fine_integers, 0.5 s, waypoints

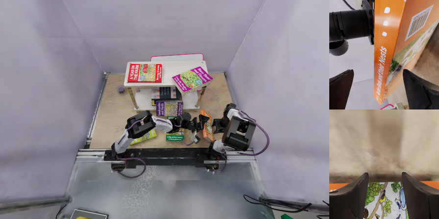R 181 -367 21, -4 -6 -100, -100 0 4, 51. L 195 -271 116, -2 -97 -25, -7 25 -96, 77. Camera -176 -3 952, 49 1 -87, 0 -100 -1
18104,-36656,2056,21734,-21754,181,5102,19477,-27059,11602,715,-24390,18794,7749

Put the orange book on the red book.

18359,-37012,2008,21647,-21742,466,5030,19685,-27136,11455,649,-24395,18991,7698
